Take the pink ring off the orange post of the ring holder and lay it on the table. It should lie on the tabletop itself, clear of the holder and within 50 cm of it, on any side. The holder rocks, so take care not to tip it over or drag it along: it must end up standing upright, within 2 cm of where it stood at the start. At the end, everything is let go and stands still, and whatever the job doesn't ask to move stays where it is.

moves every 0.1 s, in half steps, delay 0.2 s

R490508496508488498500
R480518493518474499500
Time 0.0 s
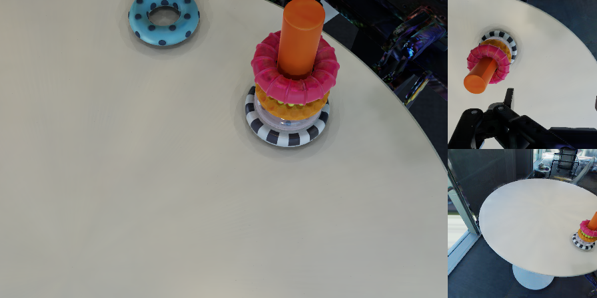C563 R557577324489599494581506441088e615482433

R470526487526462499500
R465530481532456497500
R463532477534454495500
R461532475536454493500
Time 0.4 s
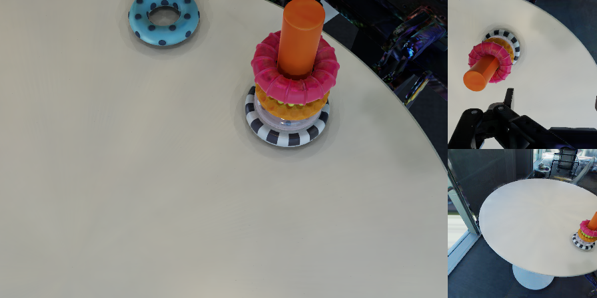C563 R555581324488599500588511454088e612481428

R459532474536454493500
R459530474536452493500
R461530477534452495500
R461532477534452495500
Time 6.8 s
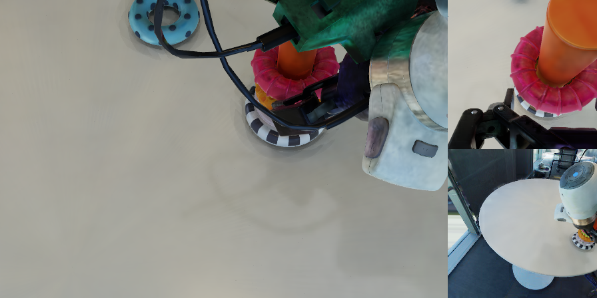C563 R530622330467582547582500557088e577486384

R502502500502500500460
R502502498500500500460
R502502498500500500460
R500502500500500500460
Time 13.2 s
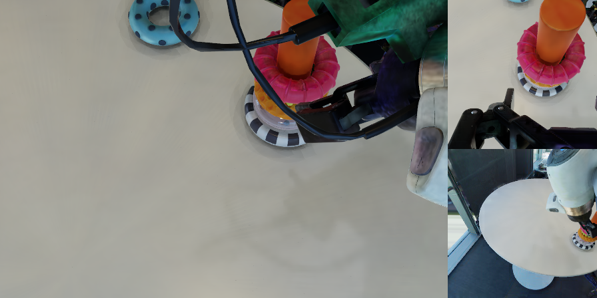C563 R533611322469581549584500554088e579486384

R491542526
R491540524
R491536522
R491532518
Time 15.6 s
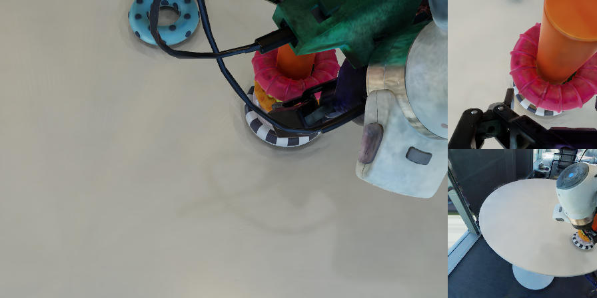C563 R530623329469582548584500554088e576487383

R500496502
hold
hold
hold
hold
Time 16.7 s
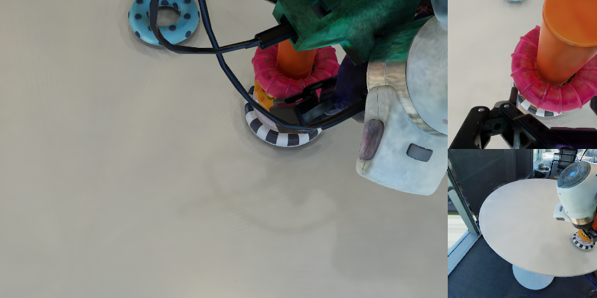C563 R530622329469582548584501554079e576487383

R500500500500500498460
hold
hold
hold
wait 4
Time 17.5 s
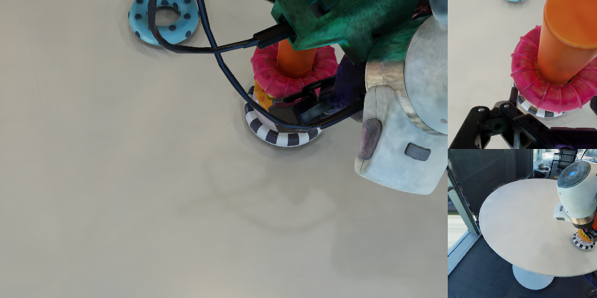C563 R529622330469582548584500554079e576487383

hold
R502490498
R502482498
R500460498
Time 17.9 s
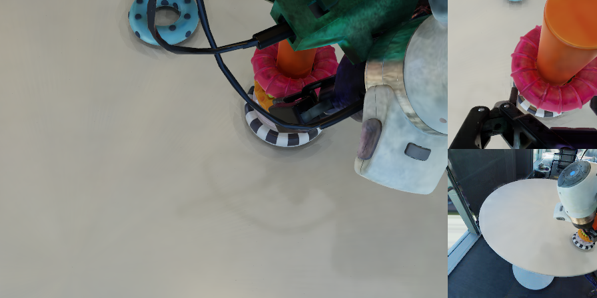C563 R530622330469582548584500554079e576487384

R500444500
R500426502
R500416504
R500412504
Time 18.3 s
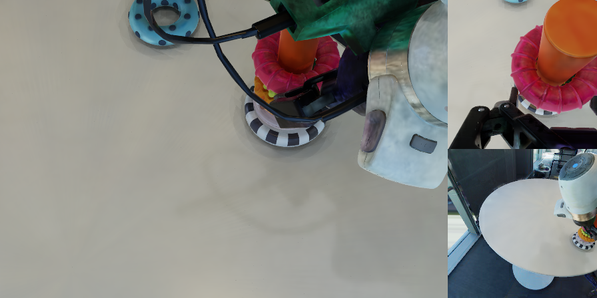C563 R530617329470583547584500554079e578485387

R500412502
R502412502
R502414502
R502420502
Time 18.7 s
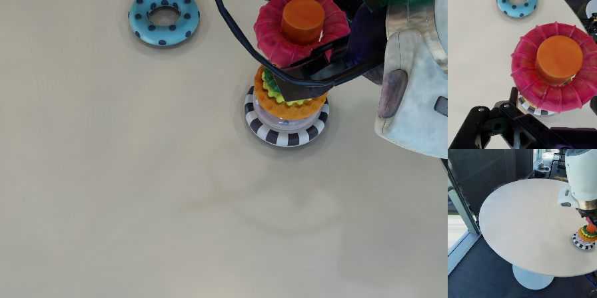C563 R529604329469583547584500554079e583482392

R500426502
R500448500
R500470500
R500486500
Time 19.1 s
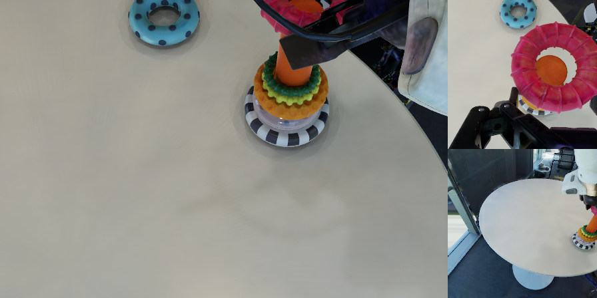C563 R530594329469583547584501554079e587480397

R500496500
hold
hold
hold
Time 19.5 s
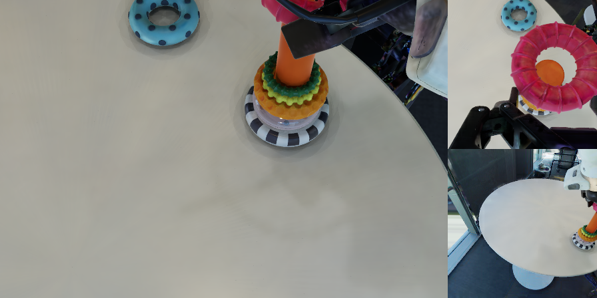C563 R530592330469583547584501554079e588480398

R500498494
R500500494
R500504494
R500506496
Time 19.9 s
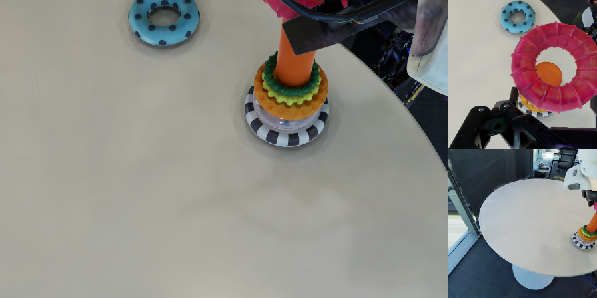C563 R530592330469582548584500554079e588480398

R500506498
hold
hold
hold
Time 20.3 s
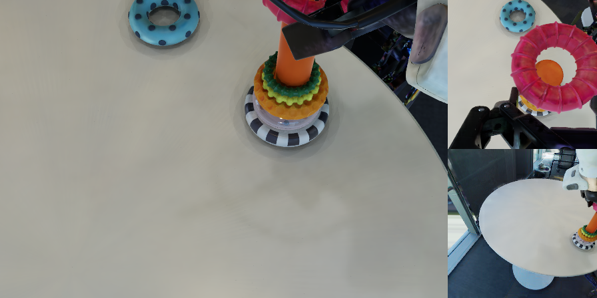C563 R530592329470582548584499554079e587480397

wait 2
R511496484
R521496467
R536498443
R547504424
R549510420
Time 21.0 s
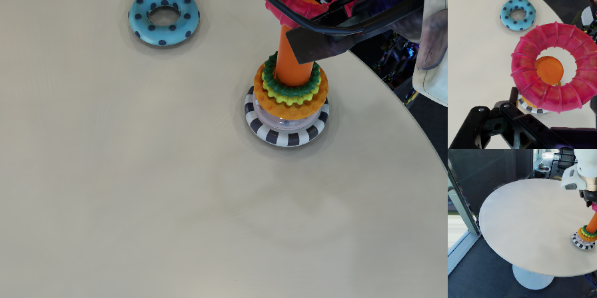C563 R531591326469582548584500554079e587481395

R551524418
R549534418498504498490
R547540418
R543554424496504498490
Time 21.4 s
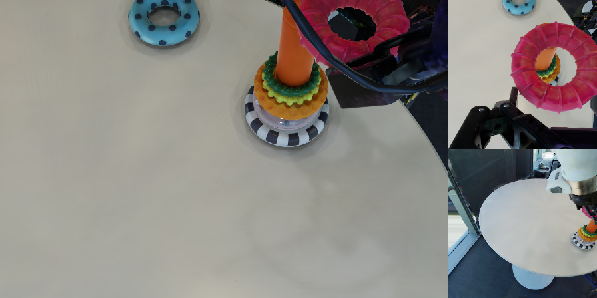C563 R539593315469583547584500555079e584483389

R539566429
R534574437496502498490
R528586443
R520596449494500500490
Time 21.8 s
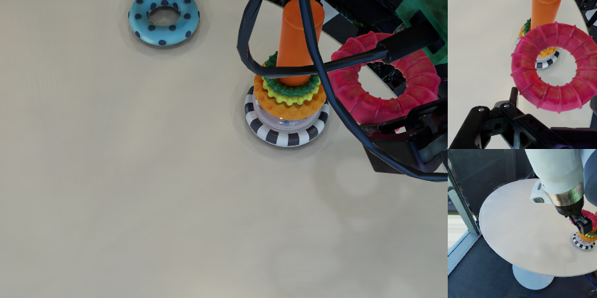C563 R546601306472584547584499554079e580487380

R516598455492500502490
R507602462492498502490
R503602468492498504490
R501602472492498504490
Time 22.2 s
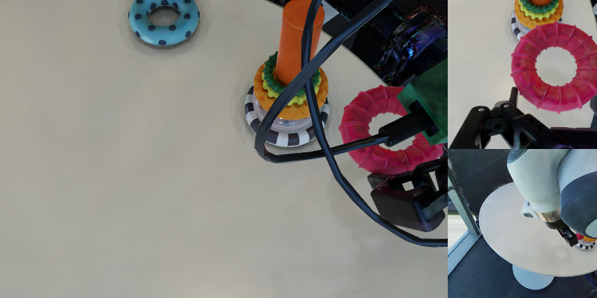C563 R550614301475585546585497553079e576493373

R499600476494498504490
R497594478494498506490
R495584480494496506490
R495562482494496506490
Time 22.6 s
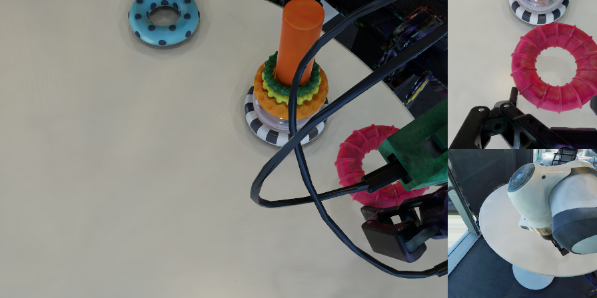C563 R551628299477587544585496552079e573498367

R493550484496496506490
R493542486496496508490
R493538486496496508490
R494536488496496508490
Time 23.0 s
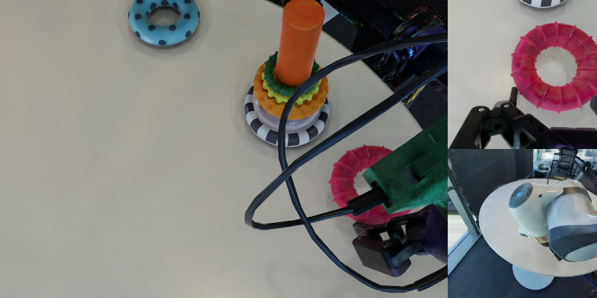C563 R551636299477587544585496552079e570502363

R494534488496496506490
R492526488496496506490
R492524488496496508490
R492524488496496508490
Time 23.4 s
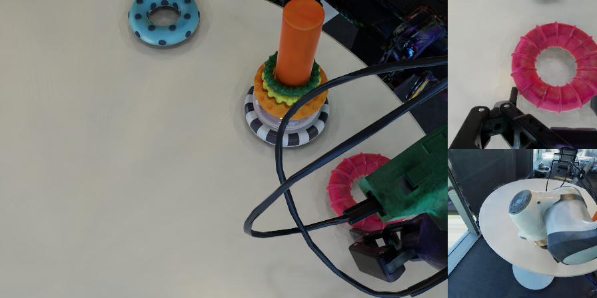C563 R551640298477587544586496552079e570504361

R492526488496496508490
R494524490496496508490
R492518490496494508490
R492514490496494506490
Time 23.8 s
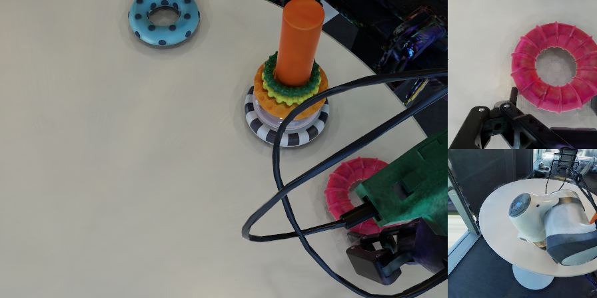C563 R551642298477587544586496551079e569505360

R494510490496496506490
R494508490496496506490
R494508490496496506490
R494508492496496506490
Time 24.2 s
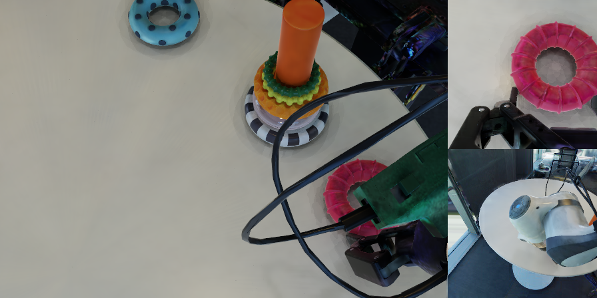C563 R551643298477587543585497552079e569506360

R498506496
hold
hold
R500498504
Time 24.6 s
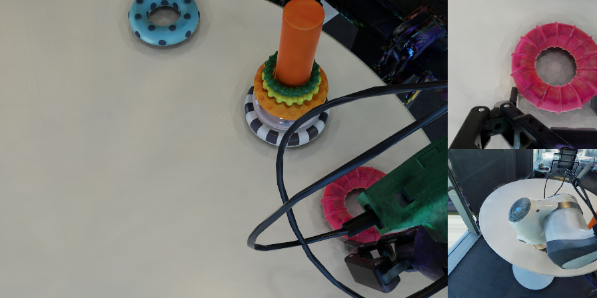C563 R550644296474587542585500553079e570506359

R500498504
R500498504
R500498504
R500498504
R500498504
R500498504
R500496504
R500496502
R500496502500500500514
R500496502500500500509
R500496502500500500509
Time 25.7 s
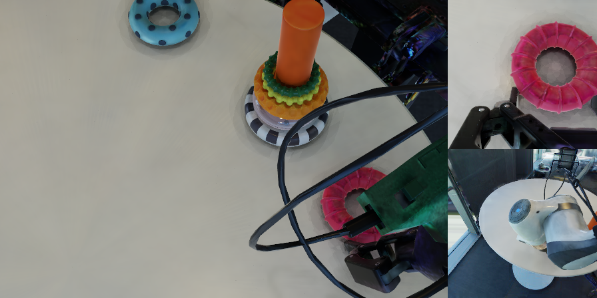C563 R550645297474587542585500553079e570506359

R500496502
hold
hold
hold
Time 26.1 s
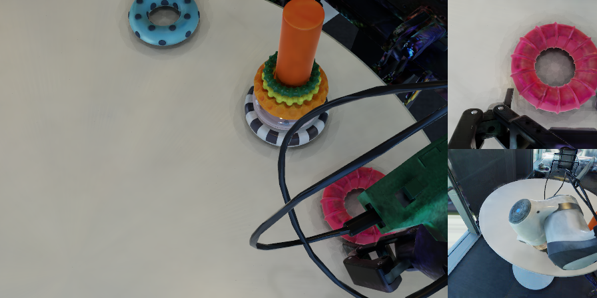C563 R550644297474587542585500553088e570506359

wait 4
R506484492
R511466484
R517430475
R523398467
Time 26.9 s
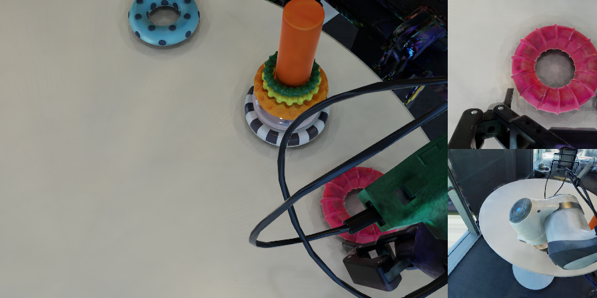C563 R550643296473587541584501554088e571505360

R523384471
R523382475
R517418487506500494500
R512454494506498494500
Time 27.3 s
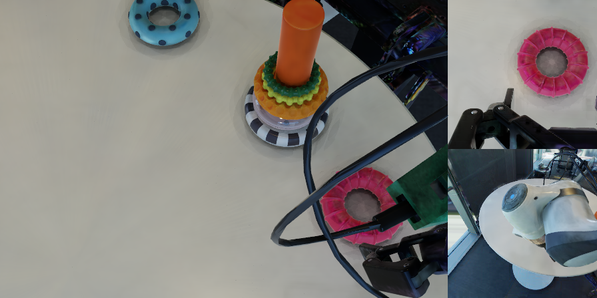C563 R552629292472587539585504553088e573501363

R510484498508498492500
R510498500508498492500
R512502500508498492500
R512502498506498492500
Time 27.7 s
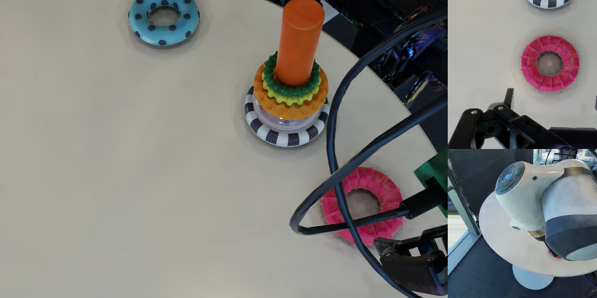C563 R552623291471587539585504553088e575498366

R510502496506500494500
R506502492
R504504492
R502504492
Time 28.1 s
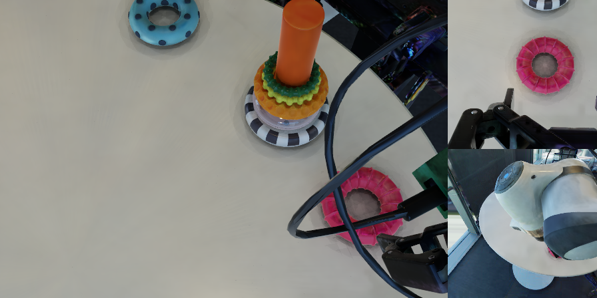C563 R553623292473587542585501553088e575498365

R500504496
hold
hold
R496498502
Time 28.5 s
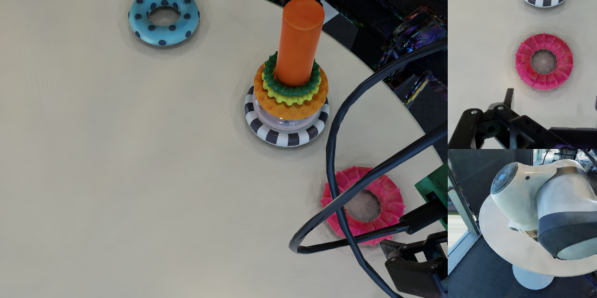C563 R554624291474587542585499553088e575499364

R498498502
hold
hold
hold
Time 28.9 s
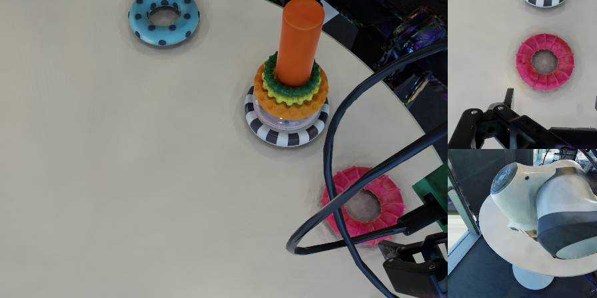C563 R554624291474587542585500553088e575500364

hold
hold
hold
hold
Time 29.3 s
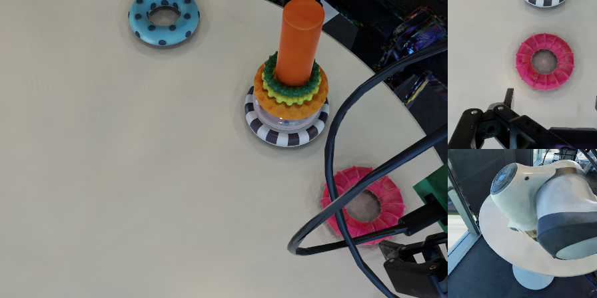C563 R554624291474587542585500553088e575500364

hold
hold
hold
hold
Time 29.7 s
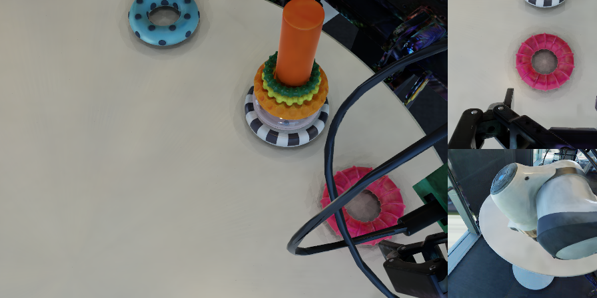C563 R554624291474587542585500553088e575500364

done
